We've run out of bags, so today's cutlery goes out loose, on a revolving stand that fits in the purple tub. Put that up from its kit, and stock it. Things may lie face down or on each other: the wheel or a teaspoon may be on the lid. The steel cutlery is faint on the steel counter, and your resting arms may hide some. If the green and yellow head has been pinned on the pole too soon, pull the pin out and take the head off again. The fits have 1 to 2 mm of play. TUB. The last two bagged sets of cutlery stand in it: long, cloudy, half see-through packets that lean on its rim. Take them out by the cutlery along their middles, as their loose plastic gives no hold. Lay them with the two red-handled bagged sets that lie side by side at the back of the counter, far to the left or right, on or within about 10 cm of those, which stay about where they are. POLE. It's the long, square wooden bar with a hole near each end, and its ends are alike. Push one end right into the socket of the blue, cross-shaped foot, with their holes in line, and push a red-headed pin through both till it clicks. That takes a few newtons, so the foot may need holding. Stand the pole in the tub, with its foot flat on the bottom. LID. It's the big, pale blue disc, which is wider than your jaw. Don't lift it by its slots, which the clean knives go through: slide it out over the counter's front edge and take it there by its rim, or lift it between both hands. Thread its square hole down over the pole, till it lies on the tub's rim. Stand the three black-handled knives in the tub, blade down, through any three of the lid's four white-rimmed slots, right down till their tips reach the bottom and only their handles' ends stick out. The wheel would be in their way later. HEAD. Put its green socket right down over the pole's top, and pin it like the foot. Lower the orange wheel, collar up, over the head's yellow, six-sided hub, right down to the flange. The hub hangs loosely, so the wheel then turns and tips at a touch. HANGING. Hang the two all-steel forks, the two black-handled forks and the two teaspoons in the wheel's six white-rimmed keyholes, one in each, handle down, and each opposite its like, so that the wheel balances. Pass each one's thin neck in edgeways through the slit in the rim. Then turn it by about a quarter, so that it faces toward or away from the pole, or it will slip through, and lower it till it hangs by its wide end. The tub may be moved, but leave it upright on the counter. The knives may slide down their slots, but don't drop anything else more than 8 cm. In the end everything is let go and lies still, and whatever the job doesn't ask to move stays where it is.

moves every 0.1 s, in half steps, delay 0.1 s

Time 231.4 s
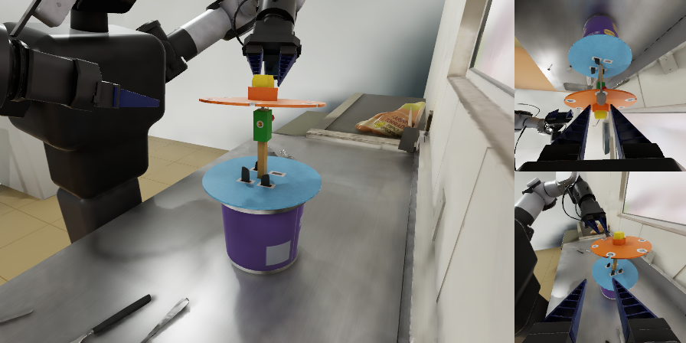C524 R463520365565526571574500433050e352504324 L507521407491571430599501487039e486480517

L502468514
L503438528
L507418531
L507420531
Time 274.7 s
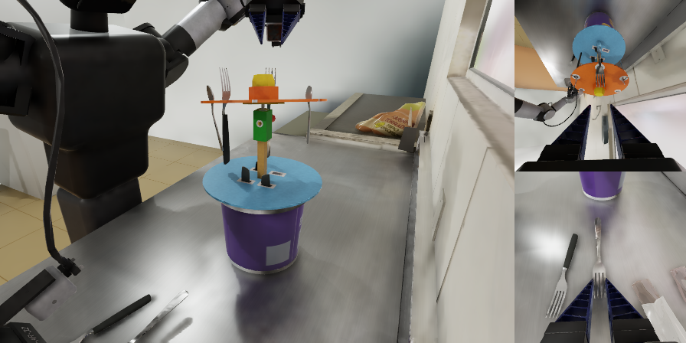C524 R451597316541571557581500442023e391501317 L509502413491571430599500488039e481472516

R502464502
R502488502
hold
hold
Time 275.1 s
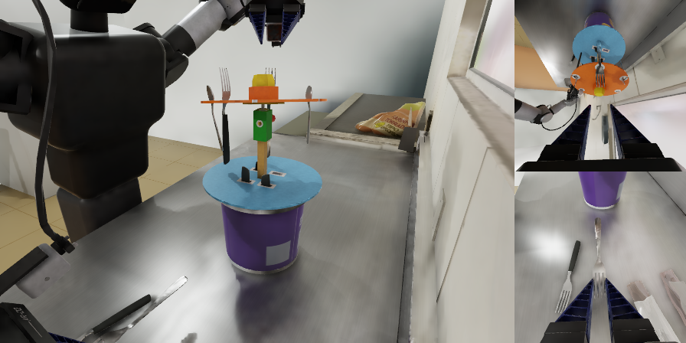C524 R451590316541571557582500442023e388497317 L509502413491571430599500488039e481472516

hold
R501498504500496500490e502498500
R514488512493488497490e504492501
R534472521486476490490e509480505
R550454534481464483490e514472508
R559444539472452480490e516464511
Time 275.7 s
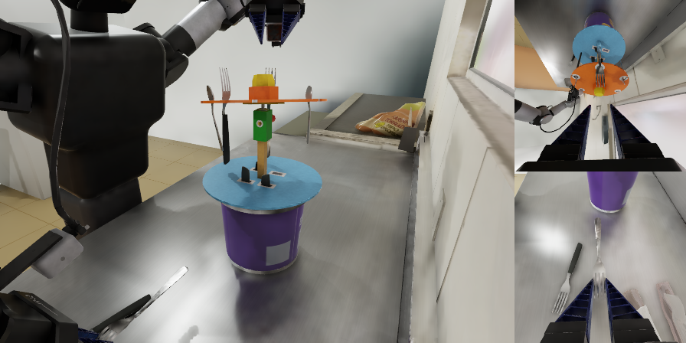C524 R454588319537573557587495450023e389495318 L509502413491571430599500488039e481472516

R568432543466444477490e516458513
R576416544458438471490e513450518
R580404541452434466490e508444523
R584390541445432463490e504442526
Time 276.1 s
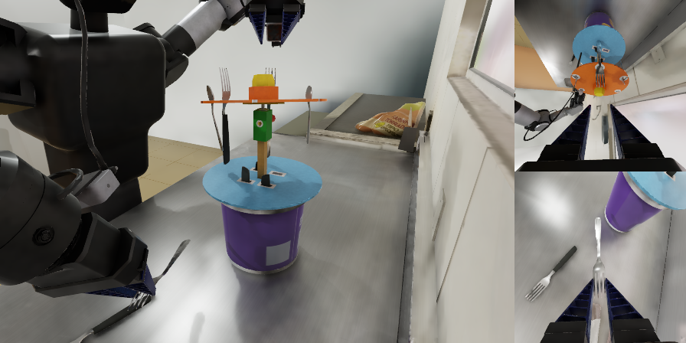C524 R468573327527584548595470500023e392485322 L509502413491571430599500488039e481472516

R586378540438432460490e499440531
R584364543434434458490e494440534
R579356546434436456490e488444535
R573350550433440454490e481448534
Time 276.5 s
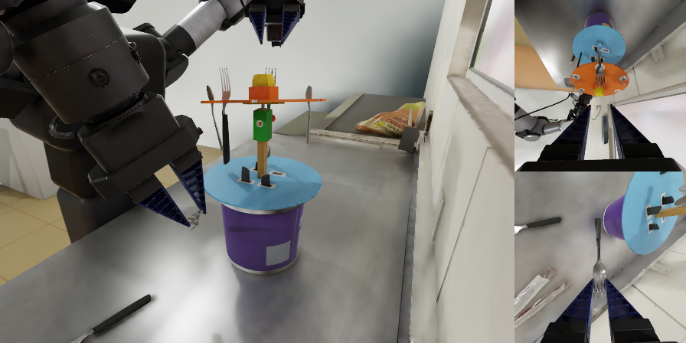C524 R485547334535591520569460560023e392473328 L509502413491571430599500488039e481472516

R562350554436446458490e479454534
R549354561441452461490e479460532
R538368558447460464490e476466528
R526390556456466469490e478474524
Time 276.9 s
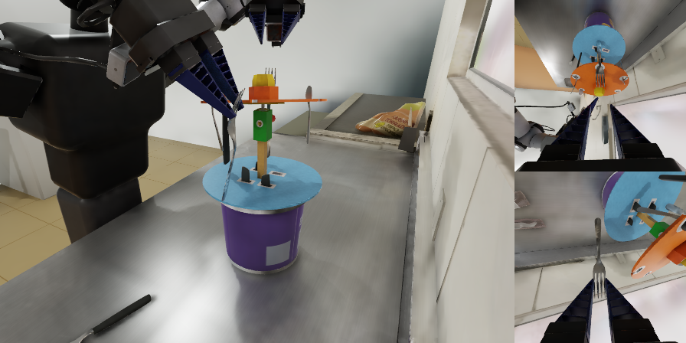C524 R498516344558581496531482594023e388464334 L509502413491571430599500488039e481472516

R514418546468476477490e483482517
R507452529480486487490e490490510
R502480514493494495490e497496505
R501496504
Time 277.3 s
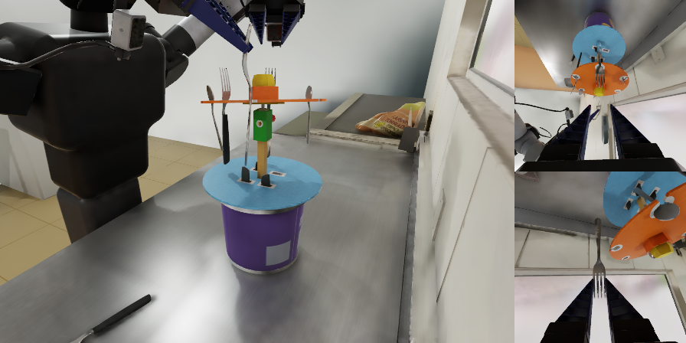C524 R500502352570571490515499599023e385461338 L509502413491571430599500488039e481472516

hold
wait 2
R503508508
R505516515
R503520520498500500490
